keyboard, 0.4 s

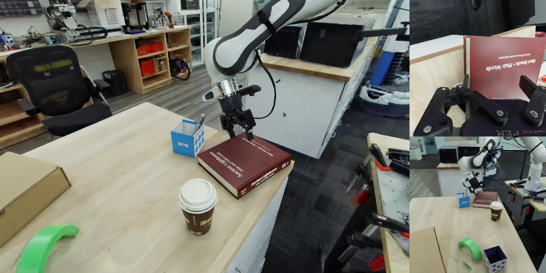R 126 428 602, 30 87 -38, 53 -48 -70, 88. Camera 472, -1 56 83, 100 2 0

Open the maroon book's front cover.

> d1 r23 s1
